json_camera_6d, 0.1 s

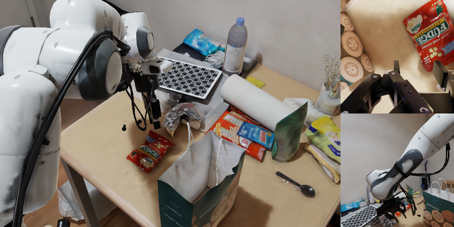R -49 31 1123, 17 93 33, -28 -28 92, 52. Camera 971, 0 -70 -72
{"arm": {"position": [-0.049, 0.031, 1.123], "rotation": [-0.945, 0.248, -0.212, -0.279, -0.276, 0.920], "gripper": 0.052}}

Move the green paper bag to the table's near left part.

{"arm": {"position": [-0.034, 0.036, 1.042], "rotation": [-0.884, 0.183, -0.431, -0.468, -0.333, 0.819], "gripper": 0.052}}
